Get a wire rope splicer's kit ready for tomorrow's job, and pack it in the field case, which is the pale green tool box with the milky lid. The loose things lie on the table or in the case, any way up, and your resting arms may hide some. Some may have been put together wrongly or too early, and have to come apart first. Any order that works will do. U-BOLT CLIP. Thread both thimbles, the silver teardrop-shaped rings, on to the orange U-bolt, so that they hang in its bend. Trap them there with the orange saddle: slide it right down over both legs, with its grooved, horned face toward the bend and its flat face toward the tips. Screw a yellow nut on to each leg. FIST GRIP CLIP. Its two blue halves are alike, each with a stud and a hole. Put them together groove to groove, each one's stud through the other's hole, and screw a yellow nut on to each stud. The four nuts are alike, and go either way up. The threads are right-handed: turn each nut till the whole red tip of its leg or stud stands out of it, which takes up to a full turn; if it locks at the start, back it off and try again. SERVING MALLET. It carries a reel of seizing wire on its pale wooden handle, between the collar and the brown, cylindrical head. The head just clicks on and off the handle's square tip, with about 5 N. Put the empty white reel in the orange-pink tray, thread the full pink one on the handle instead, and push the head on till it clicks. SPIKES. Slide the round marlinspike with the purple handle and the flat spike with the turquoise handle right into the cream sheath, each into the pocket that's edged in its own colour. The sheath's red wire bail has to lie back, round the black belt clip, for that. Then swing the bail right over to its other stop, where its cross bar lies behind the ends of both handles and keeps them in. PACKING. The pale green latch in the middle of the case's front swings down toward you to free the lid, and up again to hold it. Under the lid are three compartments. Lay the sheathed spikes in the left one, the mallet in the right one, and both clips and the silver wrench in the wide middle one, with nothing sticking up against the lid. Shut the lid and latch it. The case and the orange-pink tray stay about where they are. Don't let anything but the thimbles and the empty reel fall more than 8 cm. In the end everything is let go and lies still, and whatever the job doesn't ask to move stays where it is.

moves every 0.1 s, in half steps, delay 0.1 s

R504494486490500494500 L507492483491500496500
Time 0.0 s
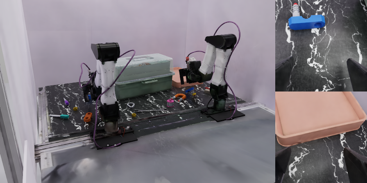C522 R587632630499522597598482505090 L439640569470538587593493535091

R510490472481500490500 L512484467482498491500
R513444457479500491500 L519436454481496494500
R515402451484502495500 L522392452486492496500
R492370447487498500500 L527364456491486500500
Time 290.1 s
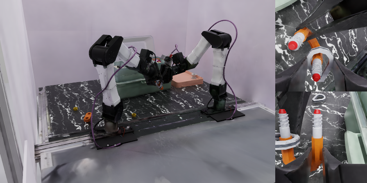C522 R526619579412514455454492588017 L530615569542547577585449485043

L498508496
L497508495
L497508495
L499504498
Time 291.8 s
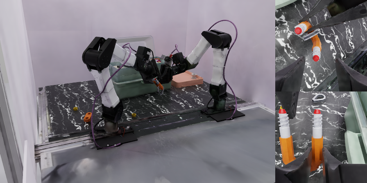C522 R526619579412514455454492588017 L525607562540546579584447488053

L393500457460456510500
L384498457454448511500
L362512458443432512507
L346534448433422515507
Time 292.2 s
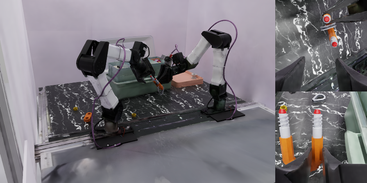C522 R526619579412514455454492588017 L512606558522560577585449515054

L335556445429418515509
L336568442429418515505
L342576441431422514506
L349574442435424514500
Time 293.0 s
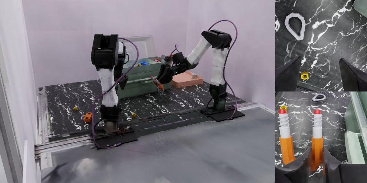C522 R526619579412514455454492588017 L468626551471592525545490589066

L452540465473478505500
L473530471481490503500
L486518474486496503500
L490512476488496504500
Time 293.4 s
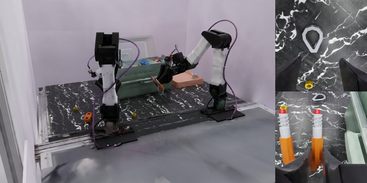C522 R526619579412514455454492588017 L463631549469594516538497593066

L490506476490496503500
L490506476490496503500
L490506473488496504500
L489504474488496504500
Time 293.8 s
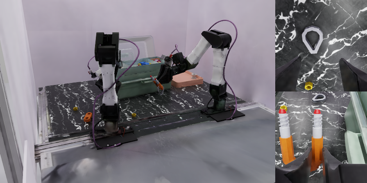C522 R526619579412514455454492588017 L463631549469594516538496593066

L491504475490498503500
L493504479489498501500
L496502484494498501500
L498500492
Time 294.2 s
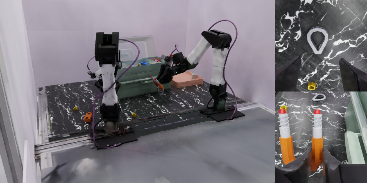C522 R526619579412514455454492588017 L462632547467594512536500593066

hold
hold
hold
hold
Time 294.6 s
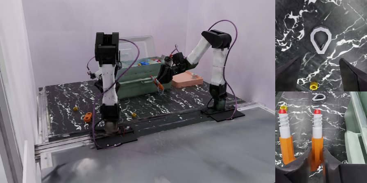C522 R526619579412514455454492588017 L462632546467594511536501593066

L496516514504502500500
L492532523508502498500
L488550524508502498500
L486558525506504499500
L492556523506506499500
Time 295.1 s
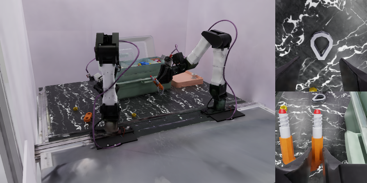C522 R526619579412514455454492588017 L460638546467594510534502594066

L496552522506506499500
L499540519505506497500
L500530516505506497500
L498516513504506498500
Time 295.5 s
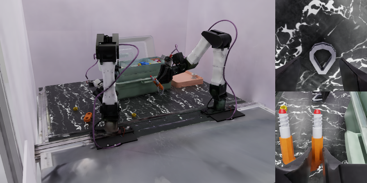C522 R526619579412514455454492588017 L459646546467594510534503594066

L498506510504506498500
L501502511502506499500
L502502508
L505502509
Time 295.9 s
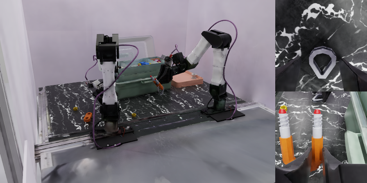C522 R526619579412514455454492588017 L458646547466594510534502594066

L505502509
L505502509504506498500
L504502507
L504500507502504499460
L504500503501502497460
L505500502501500497460
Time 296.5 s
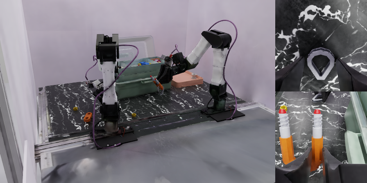C522 R526619579412514455454492588017 L458646547466593511536502593042

L505500502501500497460
L503500501501500497460
L503500501499500498460
hold
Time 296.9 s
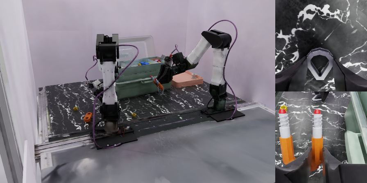C522 R526619579412514455454492588017 L458647548467594512536501593043

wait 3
L509462504504506498490
L516424509507510496490
L559394525521534493490
L593376539537556489490
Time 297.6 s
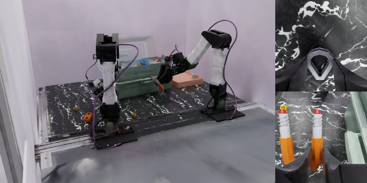C522 R526619579412514455454492588017 L460643548469594513538500592043

L633376541549576485490
L648380539552584483490
L650382540552586483490
L653378545557588483490
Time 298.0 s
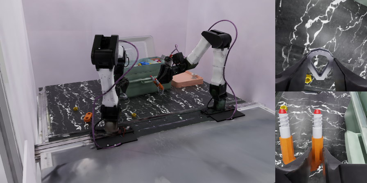C522 R526619579412514455454492588017 L481624553489589544571476566043

L651378546559586482490
L648378544558584481490
L644384546556582482490
L643388547555580480490
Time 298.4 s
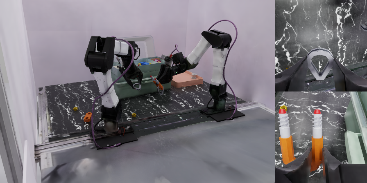C522 R526619579412514455454492588017 L503612556518578560588460526043

L626410546547566482490
L610436546540554486490
L575464539528534489490
L549480533522518491490
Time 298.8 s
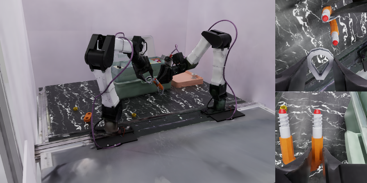C522 R526619579412514455454492588017 L518607560539569561589454495043

L530476527518508491490
L520472521518506491490
L516474514514506492490
L516476512512504493490
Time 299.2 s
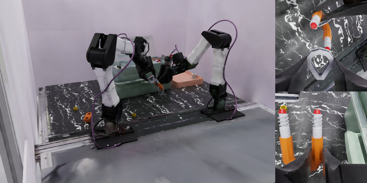C522 R526619579412514455454492588017 L520606562541566562588453492043

L513478511511504494490
L513478511511504494490
L512480510511504494490
L510484506509502495490
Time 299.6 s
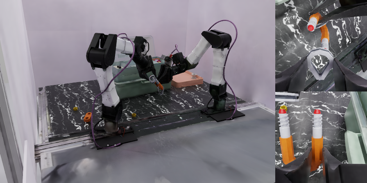C522 R526619579412514455454492588017 L521605563543564563587452490043

L506490503505502497490
L502494499
hold
L496500497
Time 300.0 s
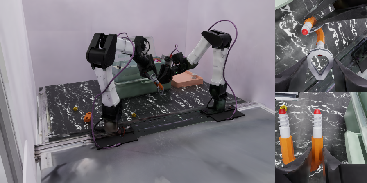C522 R526619579412514455454492588017 L522604564545562564586451488043

L496500497
L496500497
L496500497
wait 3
L498504496
L499504498
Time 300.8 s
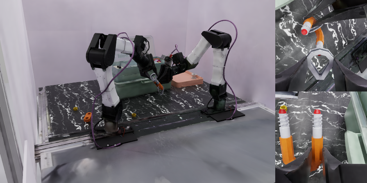C522 R526619579412514455454492588017 L522603564545562565586451487043

L499504498
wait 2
L504518500
L508532502501502502490
L510536506
L514528513
L521520523505498497490
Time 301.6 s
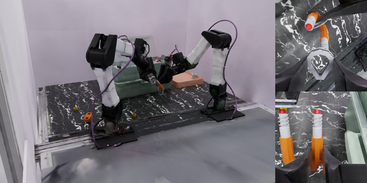C522 R526619579412514455454492588017 L522608562544564563587452488043

L524522528505498497490
L528534531
L527540529
R498496496 L528546528
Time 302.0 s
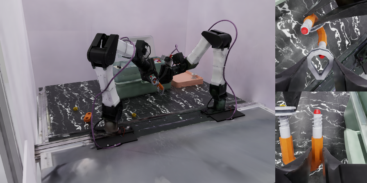C522 R526620580411516457456493590017 L524610565545561565586452486043

R497494490501494502490 L535554524
R496490484502490504490 L539558518
R492482477501488506490 L542558514495502498490
R489472474501484511490 L542538514495504496490
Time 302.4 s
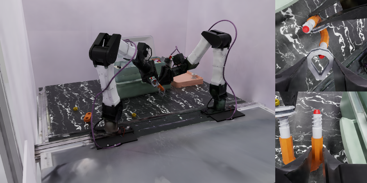C522 R528624583409521463461495592017 L524614568541562567588454488043

R486464469501480515490 L543522513496504493490
R486458465500478518490 L543516509498506492490
R486454465500476518490 L544512506498506492490
R486454465500476518490 L544512506497506490490
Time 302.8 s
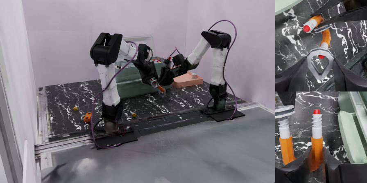C522 R528626583409522465463496593017 L524615569540562567589455489043

R485454463500476518490 L544512506497506490490
R486454465501476520490 L542512507497506490490
R486454465501476520490 L544512506497506490490
R484454466501476520490 L542512507497506490490
R485454463500476518490 L542512507497506490490
R486454465500476518490 L544512506497506490490
R484454466501476520490 L544512506497506490490
R484454466501476520490 L544512506497506490490
R485452463501476520490 L542512507497506490490
R484452466501476520490 L542510507497506490490
R486452465501476520490 L500500500500500500490
R486452465501476520490
R485452463501476520490
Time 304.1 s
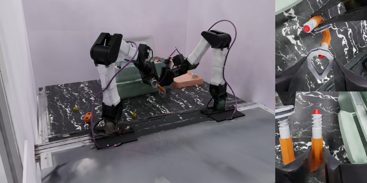C522 R528625583409522464462495593017 L524615568540562567589456488043

R486456465500478516490 L503504501
R489462467500480513490 L505508504
R492466472499482512490 L508512507
R495466473499482512490 L507512510
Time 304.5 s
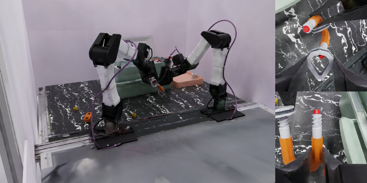C522 R527624582409520463461494592017 L524614567540562567589456488043

R495466473499482512490 L509512509
R495466473499482512490 L500490504500500496490
R495468473499482512490 L492466502501500493490
R494468476499484512490 L489458497501502493490
R496472484500488509490 L493454495501502493490
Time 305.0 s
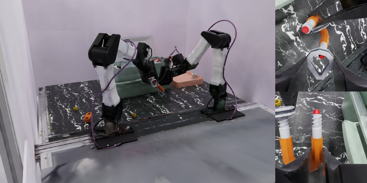C522 R526621578412516455454494588017 L523612565542562566588454487043

R503488505 L490454494499502494490
R508508523501510497490 L485456492
R508522523498512492490 L483466493497498499490
R507526521498512492490 L485474497
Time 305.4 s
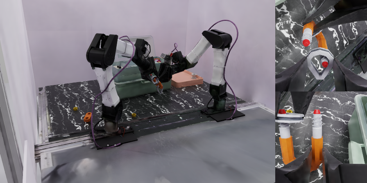C522 R525616576414512450449489585017 L523606563546561564586451485043

R506524520498512492490 L489482501
R503524514498510492490 L494482506
R503524510498510492490 L494484506
R502522508498508492490 L494484506
